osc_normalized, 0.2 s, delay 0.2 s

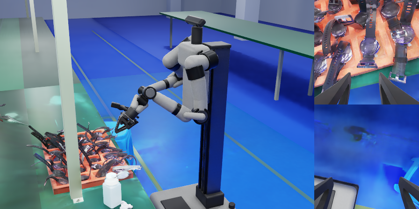R 367 -287 -85, 56 13 -82, 21 -98 -2, 89. L 531 163 94, 70 0 -71, -22 -95 -22, 37. Base. Camera 928 1781 834, -33 -88 -34, -94 35 0

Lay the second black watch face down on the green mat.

[0.000, 0.000, 0.000, 0.000, 0.000, 0.000, -0.99, -0.025, -0.054, -0.038, -0.130, -0.083, -0.108, 0.15, 0.000, 0.000, 0.000]
